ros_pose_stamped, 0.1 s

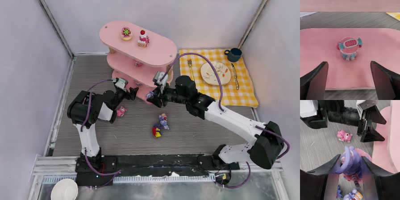R 252 28 246, 36 88 -29, 93 -38 1, 31. L 422 136 89, 84 -54 -1, -54 -84 1, 70. Camera -174 26 955, 50 0 -87, -1 -100 -1
right_pose: {position: {x: 0.2519, y: 0.0281, z: 0.2465}, orientation: {x: -0.666, y: -0.449, z: -0.496, w: 0.329}}
right_gripper: {position: 0.0308}
left_pose: {position: {x: 0.4218, y: 0.1356, z: 0.0885}, orientation: {x: 0.682, y: -0.198, z: 0.674, w: 0.203}}
left_gripper: {position: 0.0698}

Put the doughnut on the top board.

right_pose: {position: {x: 0.2476, y: 0.0131, z: 0.2937}, orientation: {x: -0.686, y: -0.421, z: -0.505, w: 0.311}}
right_gripper: {position: 0.0000}
left_pose: {position: {x: 0.4212, y: 0.1346, z: 0.0982}, orientation: {x: 0.670, y: -0.201, z: 0.684, w: 0.207}}
left_gripper: {position: 0.0705}
